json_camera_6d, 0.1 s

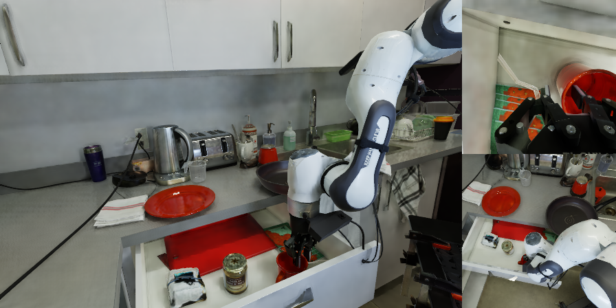R 218 325 683, 6 96 26, -84 19 -51, 42. Camera 568, -7 -96 -26
{"arm": {"position": [0.218, 0.325, 0.683], "rotation": [0.540, 0.182, -0.822, -0.839, 0.191, -0.509], "gripper": 0.042}}

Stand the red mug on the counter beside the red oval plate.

{"arm": {"position": [0.218, 0.325, 0.683], "rotation": [0.540, 0.184, -0.821, -0.839, 0.191, -0.509], "gripper": 0.002}}
